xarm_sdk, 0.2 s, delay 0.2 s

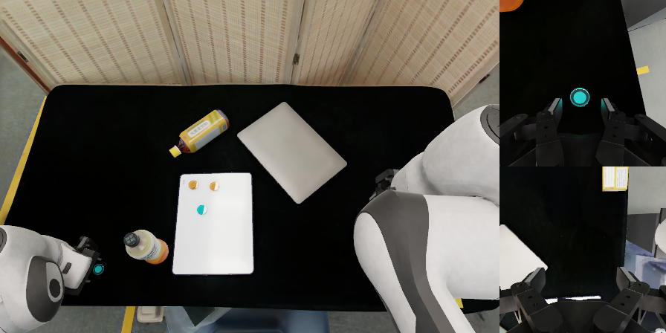R 325 -247 297, -1 1 -100, -100 1 1, 85. L 247 414 48, 0 -1 -100, -96 28 0, 47. Camera 183 -19 852, 41 3 -91, 3 -100 -2
right.set_servo_cartesian([324.9, -247.1, 296.7, 179.4, 0.6, -90.5])
right.set_gripper_position(849)
left.set_servo_cartesian([247.3, 413.9, 48.1, 179.9, -0.4, -106.3])
left.set_gripper_position(472)

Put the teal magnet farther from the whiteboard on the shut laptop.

left.set_servo_cartesian([248.4, 413.0, 38.7, 179.6, -0.5, -106.3])
